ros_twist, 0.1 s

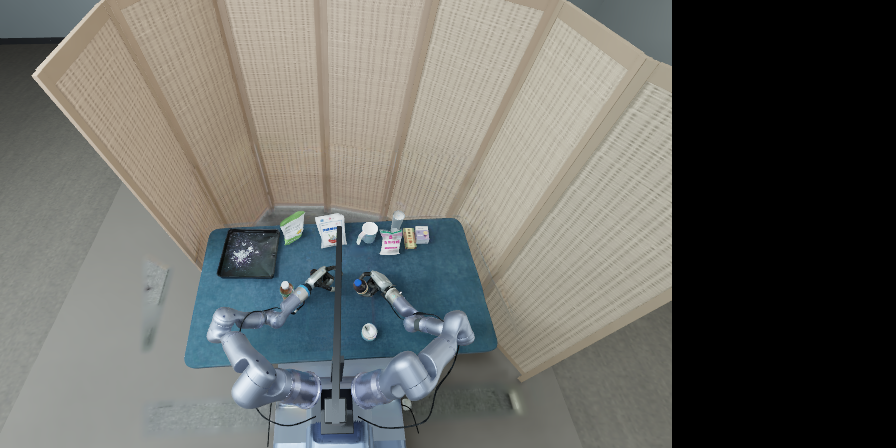R 420 -123 86, -21 86 -46, 96 27 8, 59, tips -22 89 117, -43 140 132, -35 75 73, -49 70 65, -64 71 56. L 411 -18 186, -21 -98 -6, 98 -21 5, 55, tips 11 88 124, 30 138 143, 37 66 97, 46 70 74, 63 69 66. Camera -108 -5 1397, 56 0 -83, -1 -100 -1

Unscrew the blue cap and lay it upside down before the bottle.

right_twist: {linear: {x: 0.003, y: 0.054, z: 0.004}, angular: {x: 0.28, y: 0.16, z: 0.04}}
right_gripper: {position: 0.013}
right_thumb: {thumb_x: 0.000, thumb_y: 0.000, thumb_z: 0.000}
right_index: {index_x: 0.000, index_y: 0.000, index_z: 0.000}
right_middle: {middle_x: 0.000, middle_y: 0.000, middle_z: 0.000}
right_ring: {ring_x: 0.000, ring_y: 0.000, ring_z: 0.000}
right_little: {little_x: 0.000, little_y: 0.000, little_z: 0.000}
left_twist: {linear: {x: 0.020, y: -0.035, z: -0.011}, angular: {x: -0.12, y: 0.12, z: -0.06}}
left_gripper: {position: 0.052}
left_thumb: {thumb_x: 0.000, thumb_y: 0.000, thumb_z: 0.000}
left_index: {index_x: 0.000, index_y: 0.000, index_z: 0.000}
left_middle: {middle_x: 0.000, middle_y: 0.000, middle_z: 0.000}
left_ring: {ring_x: 0.000, ring_y: 0.000, ring_z: 0.000}
left_little: {little_x: 0.000, little_y: 0.000, little_z: 0.000}
